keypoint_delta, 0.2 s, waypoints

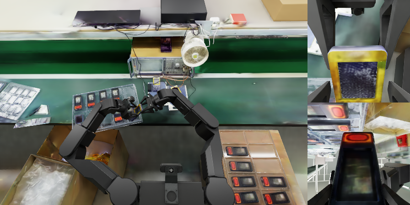R -101 962 612, -85 48 -21, 24 0 -97, 53. L -135 973 602, 74 65 18, 23 0 -97, 64. Camera 1860, -2 83 56, 100 3 0

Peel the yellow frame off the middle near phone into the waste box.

R500500500503500489497500511 L500500500499500505501500495
